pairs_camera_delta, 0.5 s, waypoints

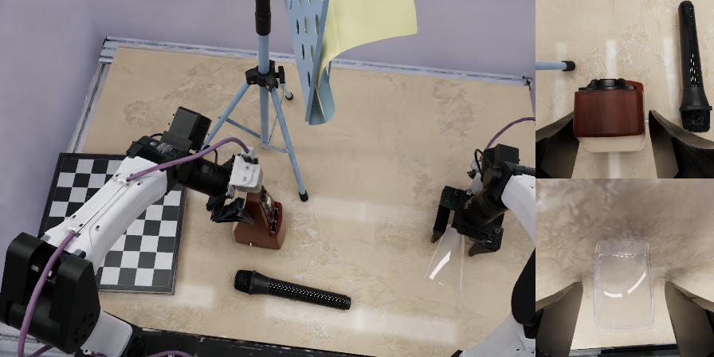R 403 138 927, -1 42 91, 93 34 -15, 77. L -27 46 822, 85 34 41, -16 90 -41, 60. Camera 918, 0 -41 -91

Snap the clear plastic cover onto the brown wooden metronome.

R: position x=+0 y=+1 z=+0 rotation rx=-0.2 ry=+0.0 rz=+0.0 grip=-62 | L: position x=+0 y=+0 z=+0 grip=-41
